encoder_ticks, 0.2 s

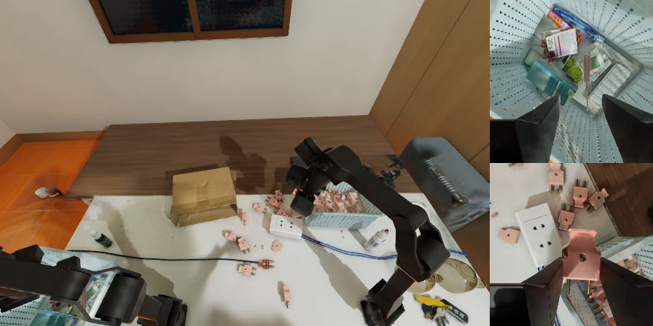R joints 30 100 99 -75 -2 -29, 317 -119 192, 20 15 -97, 85 -52 10, 27. L joints 81 85 88 -82 -1 54, 43 592 211, 2 20 -98, 45 -88 -17, 40. Camera -74 67 817, 66 1 -75, -2 -100 -3
2393,3187,3179,1194,2029,1718,27,2967,3011,3051,1118,2041,2667,40

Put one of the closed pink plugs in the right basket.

2362,3155,3195,1155,2048,1771,17,2967,3011,3051,1118,2041,2667,40
